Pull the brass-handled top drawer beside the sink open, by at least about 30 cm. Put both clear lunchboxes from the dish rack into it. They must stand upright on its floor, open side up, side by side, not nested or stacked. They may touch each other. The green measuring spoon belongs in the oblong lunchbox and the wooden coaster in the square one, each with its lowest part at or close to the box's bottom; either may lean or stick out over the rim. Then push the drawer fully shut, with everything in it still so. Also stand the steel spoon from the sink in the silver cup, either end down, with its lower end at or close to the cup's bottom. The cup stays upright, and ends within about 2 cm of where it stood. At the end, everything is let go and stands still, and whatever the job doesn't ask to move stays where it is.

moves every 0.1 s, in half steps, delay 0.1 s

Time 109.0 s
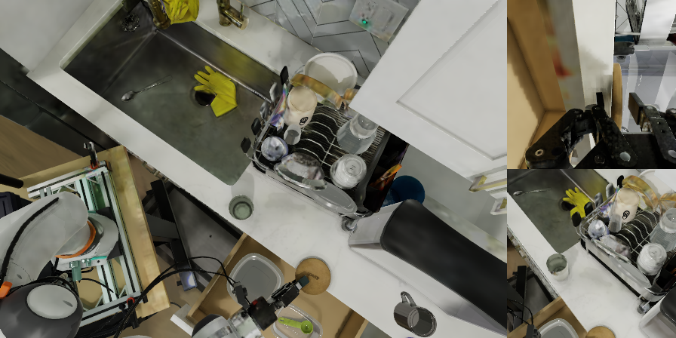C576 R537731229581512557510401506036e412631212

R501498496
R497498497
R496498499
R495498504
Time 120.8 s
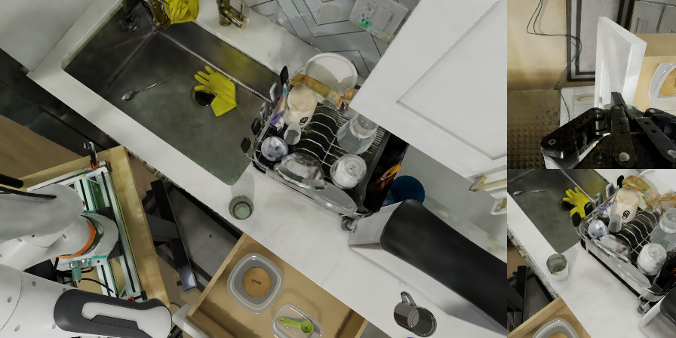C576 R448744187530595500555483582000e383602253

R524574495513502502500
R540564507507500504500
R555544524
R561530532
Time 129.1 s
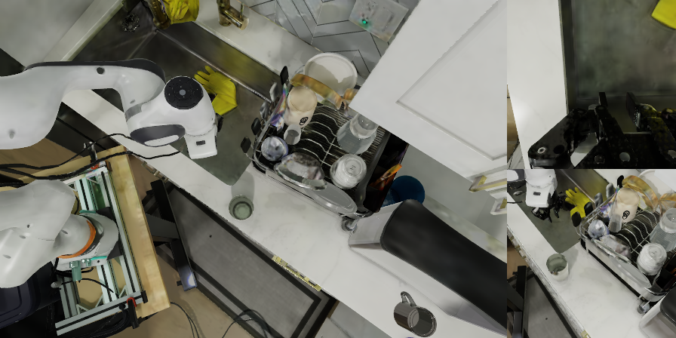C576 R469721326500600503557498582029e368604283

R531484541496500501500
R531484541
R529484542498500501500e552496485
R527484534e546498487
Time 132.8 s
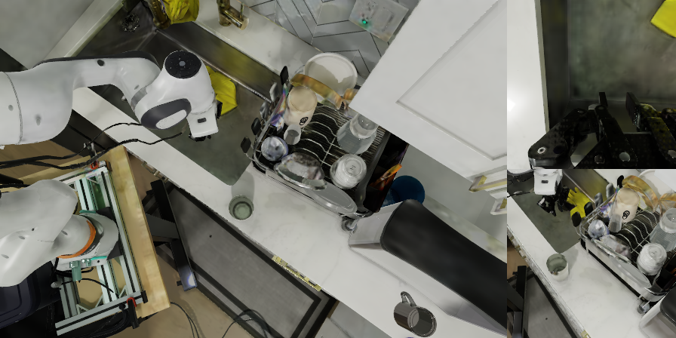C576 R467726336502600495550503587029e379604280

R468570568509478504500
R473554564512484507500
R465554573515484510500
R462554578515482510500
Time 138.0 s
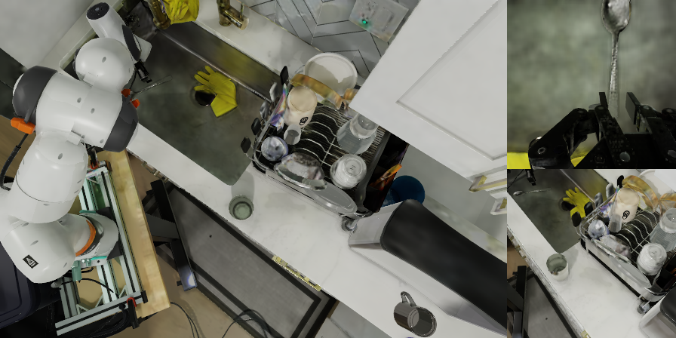C576 R399775409507600496455506589029e416643316

R492506507
R495498504
R498494501
R501492496
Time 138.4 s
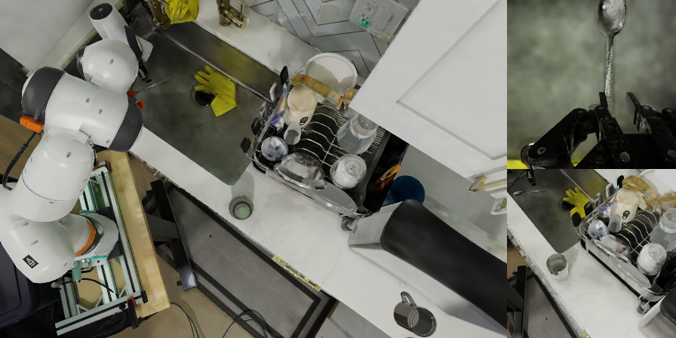C576 R397777411505600496454506589029e417645317

R503494495
R504496493
R502498493
R500498494
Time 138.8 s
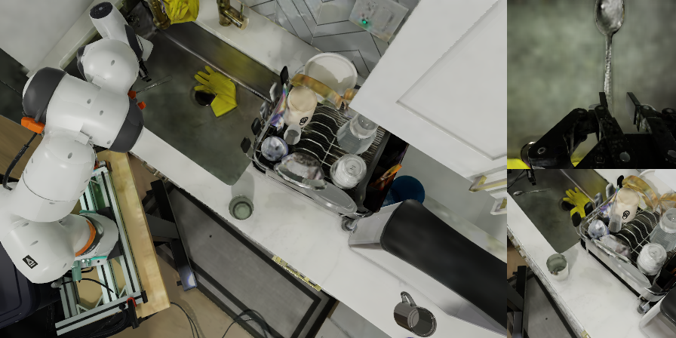C576 R398776411505600497454505589029e418645316

R498498492
R498498492
R498498494
R501498496
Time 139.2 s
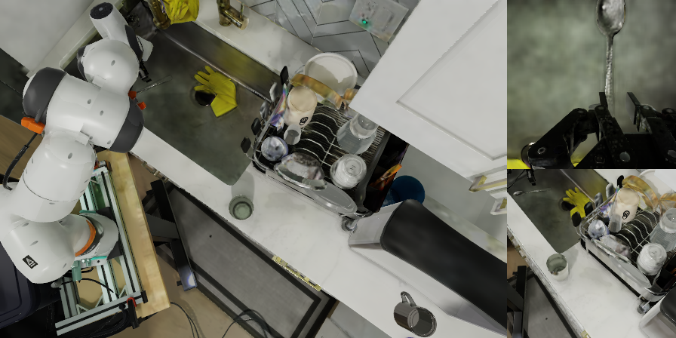C576 R397776411505600496454506589029e418645316

R501496498
R502496499
R502496499
R502496499
R502496499
hold
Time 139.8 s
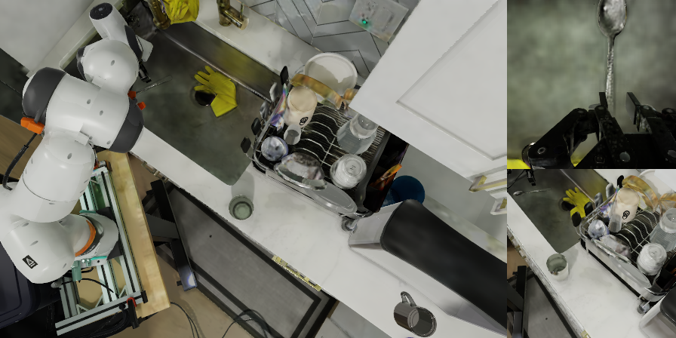C576 R397776410505600496454506589029e418645316

hold
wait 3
R502526506500498500500
R503544510
R504558513500496500500
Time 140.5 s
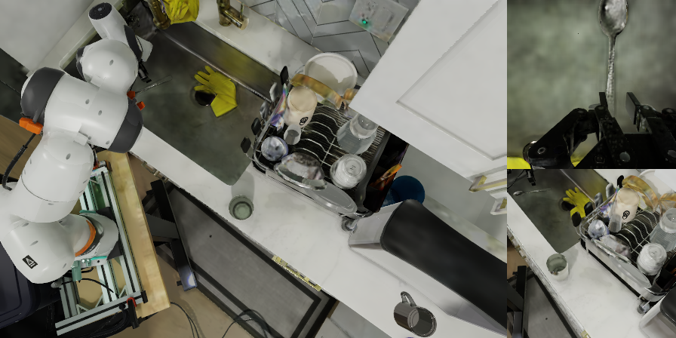C576 R398776410506600496453506588029e418645316

R498566515
R494566516
R495558520
R496548522
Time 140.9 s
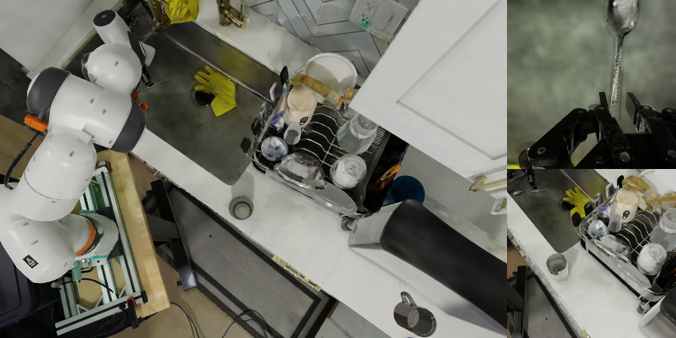C576 R398783409506600496452506587029e418648318

R498542523
R498540523
R498536521
R497536518
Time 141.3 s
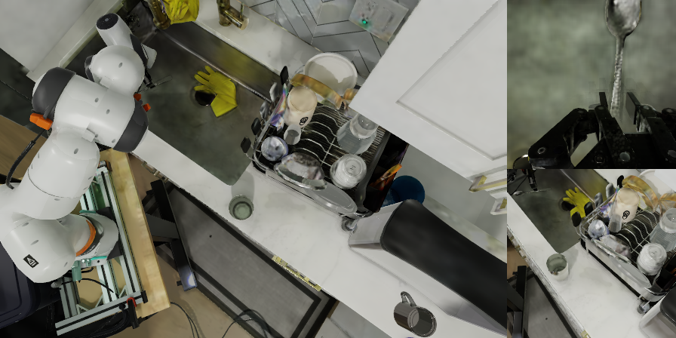C576 R398786409506600496451506587029e418650319

R497534511
R497532511
R497528511
R496526514
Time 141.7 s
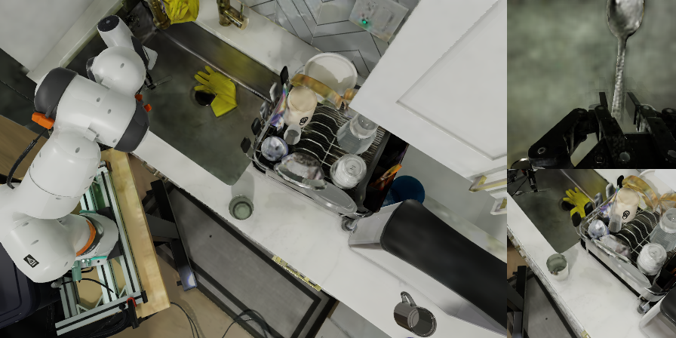C576 R398787409505600496451506587029e419651319

R496524514
R496522514
R496522514
R498520513
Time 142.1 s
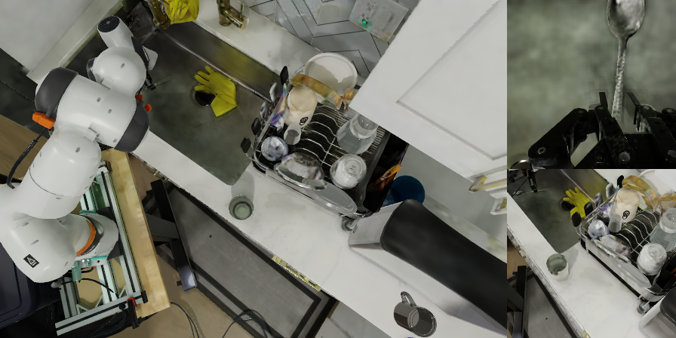C576 R398788409506600496451506587029e418652320

R498516513
R500508508
R502502506
R502498501
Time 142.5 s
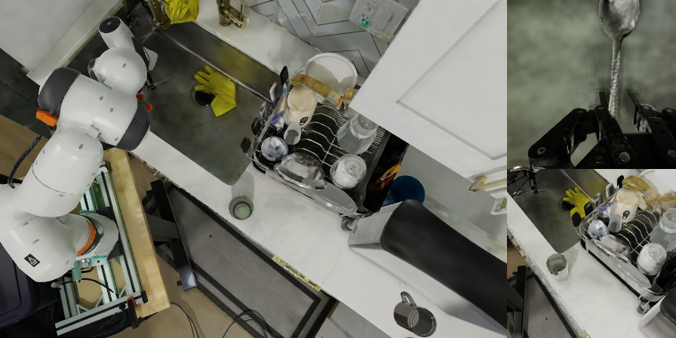C576 R397791411505600496452506588029e418654321

R503494497
R501494496
R501496496
R501496496
R501496496
R501496496
R501496496
R501496496
R501496496
R501496496
R501496496
R501496496
R501496496
R501496496
R501496496
R499498496
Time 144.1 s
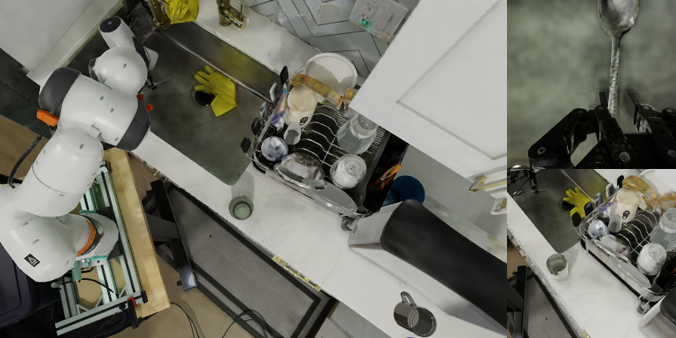C576 R398790411506600496452506588029e418654321

hold
hold
hold
hold
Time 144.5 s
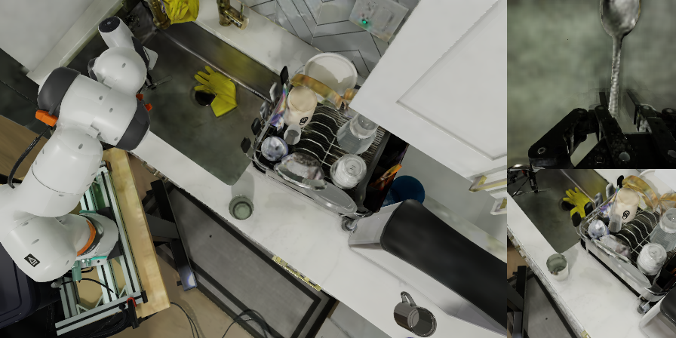C576 R398790410506600496452506587029e418654321

hold
R500504500
R500508500
R500512500
R499514502
R499516504
R500520506
R500522506
R500524508
R498526509
R497528511
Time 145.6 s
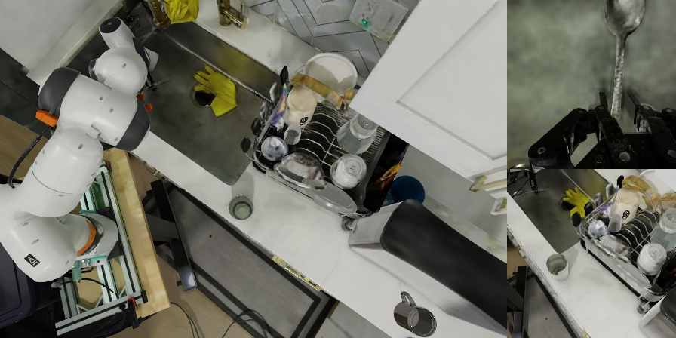C576 R399791410506600496452507587029e418654321

R495530512
R494532514
R500500500500500500500
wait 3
R500500500500500500470
R500500500500500500470
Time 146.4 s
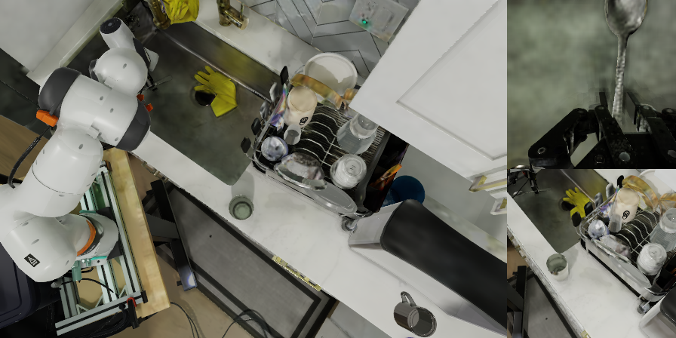C576 R399791409506600496452507587028e418654321

R500500500500500500472
R500500500500500500488
R500500500500500500488
R500500500500500500488
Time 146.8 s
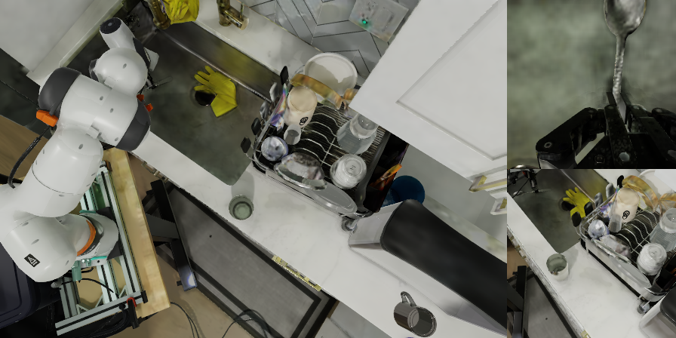C576 R399791409506600496452507587012e418653320

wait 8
R503458482
R508414464
R520376446500504494490
R528352433498508486490
R541348426498514473490
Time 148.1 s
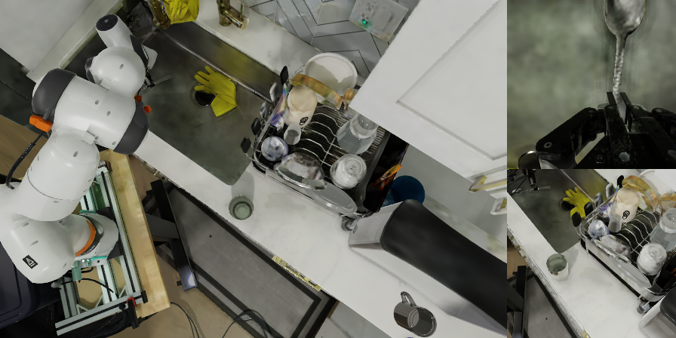C576 R401779406509600497452507588012e418644315

R544352423498520463490
R547360424498524459490
R548362430500528456490
R553364432500528456490e388392437
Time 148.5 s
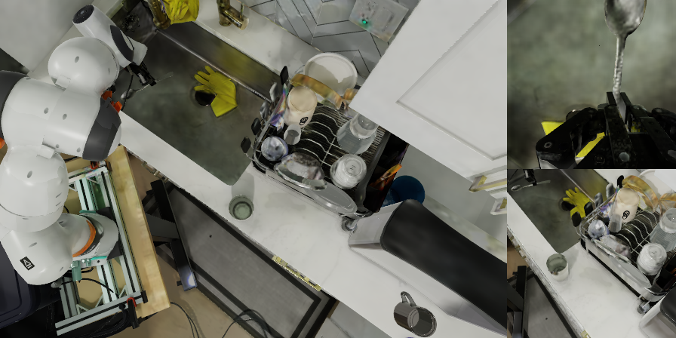C576 R410758396529596494463517591012e409626304

R556364434502528456490e390406436
R558364435504528455490
R561364436504528455490
R562368434504528457490
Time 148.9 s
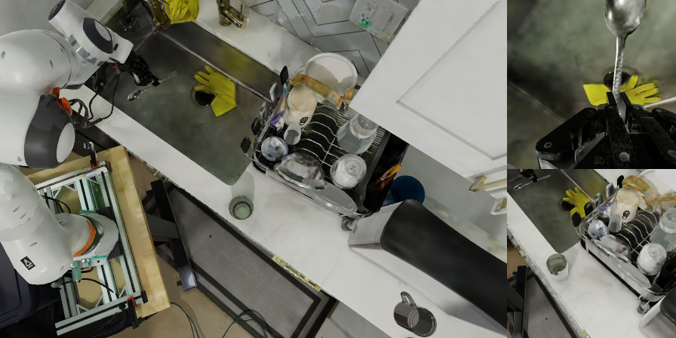C576 R421740385551585489480524595012e396614296

R564370433505528459490
R566376433506526463490
R567380430506526465490
R571384429509524466490
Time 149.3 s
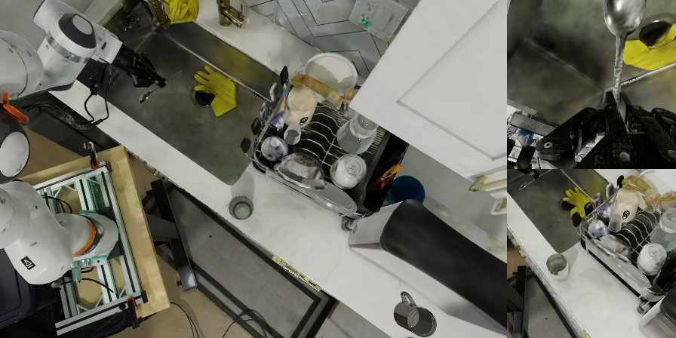C576 R433722374567572481499526596012e384607287

R574388426509524468490
R576392426509522468490
R580392425509522468490
R581396422508518471490
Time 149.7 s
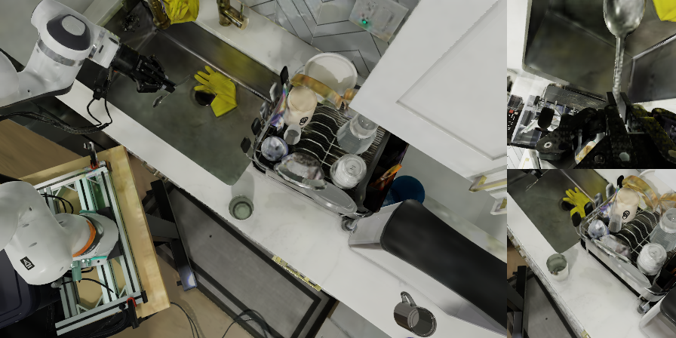C576 R445707361576559473516523596012e375603279

R581400420508516471490
R570414425507514475490
R559426433508512479490
R552434441508508483490
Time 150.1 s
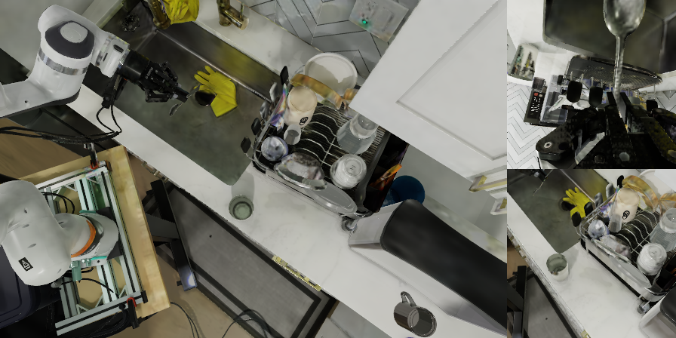C576 R457695347581548466528519594012e367602272

R534452465507504490490
R534456465508502491490
R537458462510502491490
R545454454510502491490
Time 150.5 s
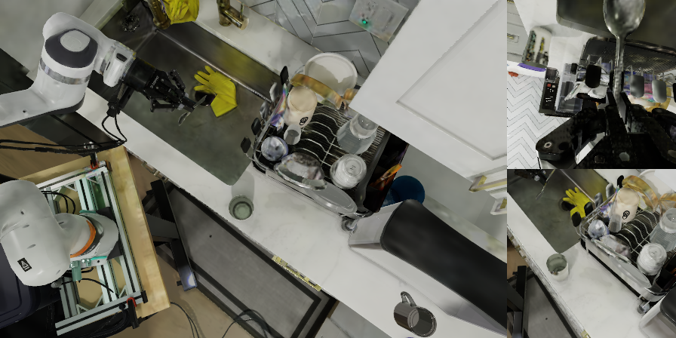C576 R463689337582543462534517592012e361602268

R536462467508502493490
R535462463508500493490
R534462459508500493490
R541460448508500493490
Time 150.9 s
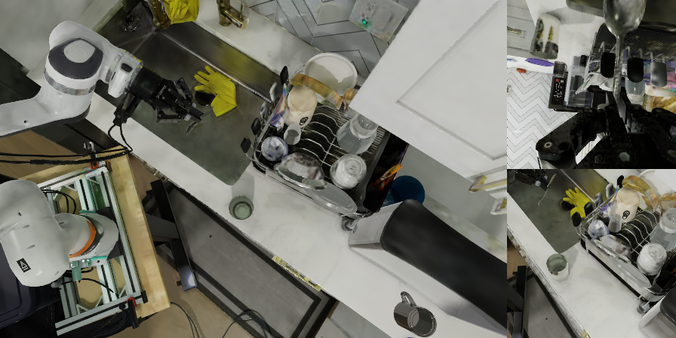C576 R468684328582540459539514591012e357602265

R533466463509498495490
R532464459509498495490
R533464457507498496490
R539462447507500496490
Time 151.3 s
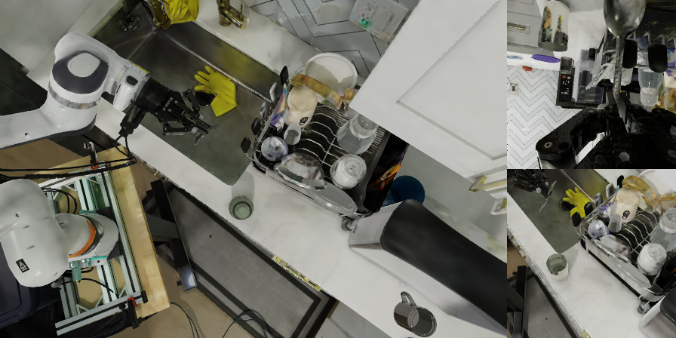C576 R473681318582538456543511590012e353603262

R532468461508498498490
R534466459508498498490
R535464456506496498490
R541460446505498496490
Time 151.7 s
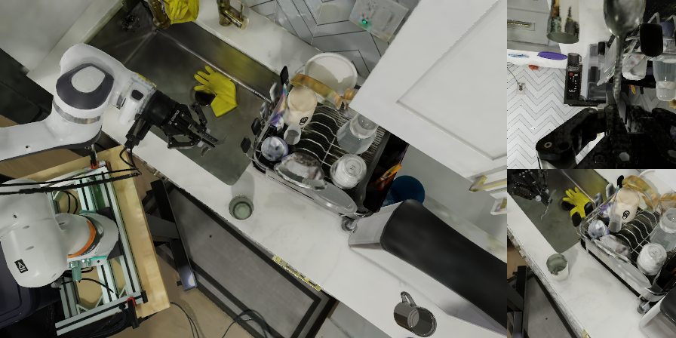C576 R478678308581536454546509588012e349604259

R532466461504496499490
R533464457504496499490
R537462454504496499490
R544458443506498498490
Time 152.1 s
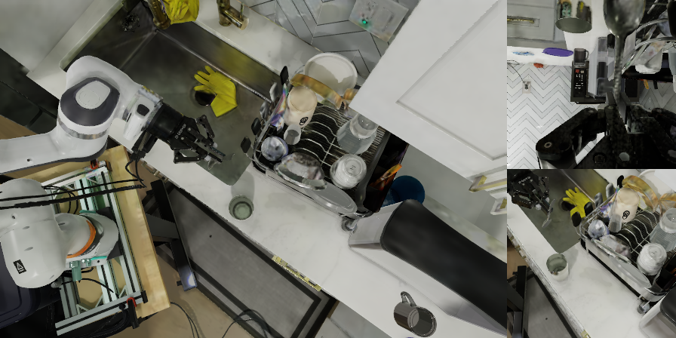C576 R483675298581535452549506587012e347605258

R536464458
R536464458504496499490
R538462453503496497490
R544458443503498497490
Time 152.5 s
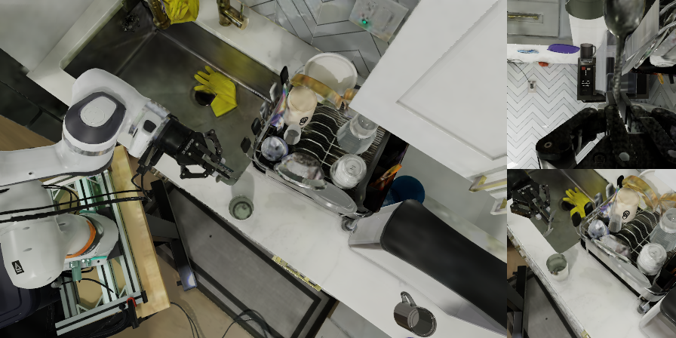C576 R488672288580534451551504586012e345605257

R536464458
R539466455504498499490
R542468457503496497490
R543468454503496497490
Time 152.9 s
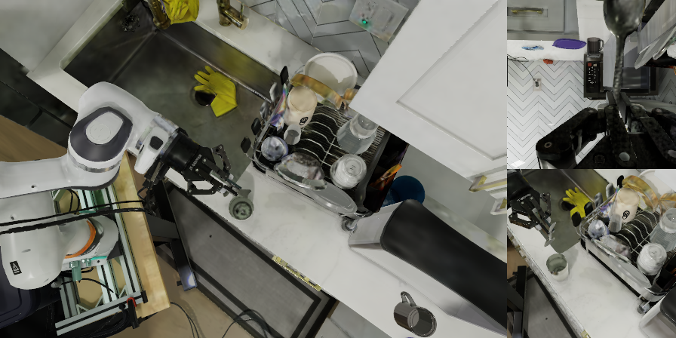C576 R492670278579532449553503584011e344606257

R543470460505498496490
R540482474506496498490
R538488489506496498490
R539496499506496498490
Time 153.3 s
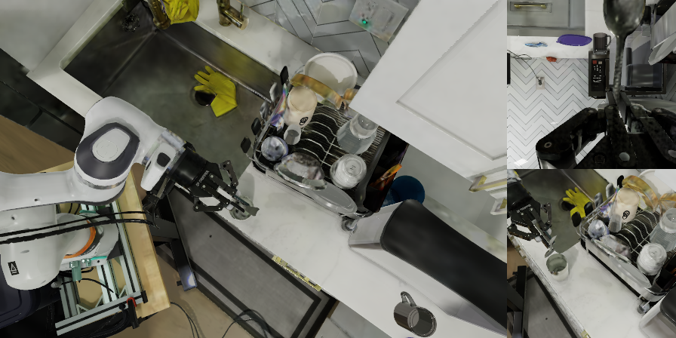C576 R496669270579532448554503584011e345606257

R539500505506496498490
R540506507506494498490
R542508509506494500490
R542510507506496500490
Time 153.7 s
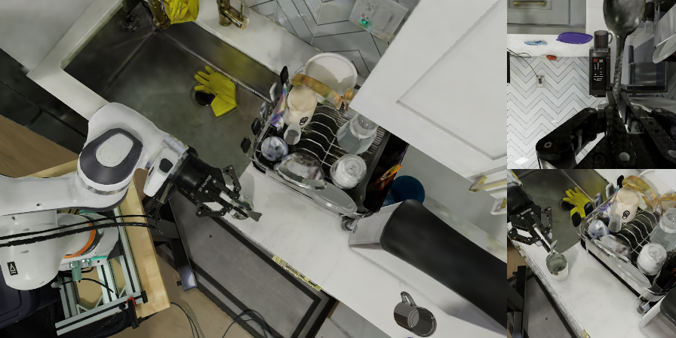C576 R497670268580531448554503584011e346605258

R542508507506496500490
R541504511506496500490
R539500514506496500490
R536496517506496500490
